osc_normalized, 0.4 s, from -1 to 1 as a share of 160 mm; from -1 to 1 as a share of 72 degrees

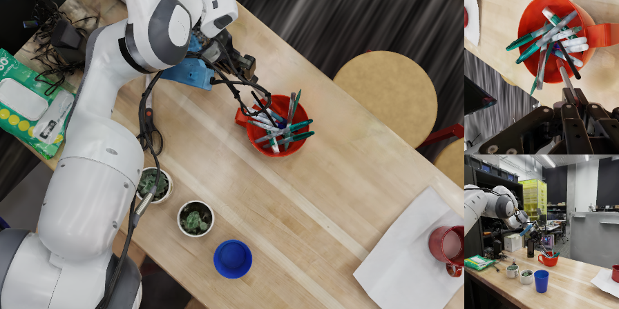R 734 97 151, 11 -65 -75, -15 73 -66, 7. Camera 498 -44 1159, 9 7 -99, 63 -78 0

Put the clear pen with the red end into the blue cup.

[0.001, 0.005, 0.017, 0.000, 0.000, 0.000, 0.99]
